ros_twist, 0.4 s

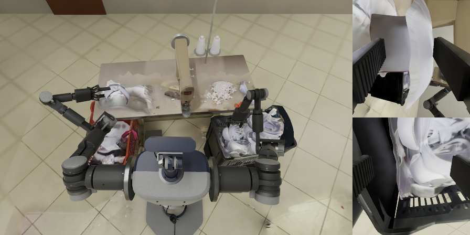R 438 -409 -11, -8 3 -100, 0 -100 -3, 74. L 574 425 197, 46 -81 -37, 17 -32 93, 49. Camera -177 -26 1200, 49 1 -87, 1 -100 -1

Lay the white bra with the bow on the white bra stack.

right_twist: {linear: {x: 0.000, y: 0.000, z: 0.000}, angular: {x: 0.00, y: 0.00, z: 0.00}}
right_gripper: {position: 0.074}
left_twist: {linear: {x: 0.147, y: -0.027, z: -0.051}, angular: {x: 0.04, y: 0.02, z: 0.04}}
left_gripper: {position: 0.044}
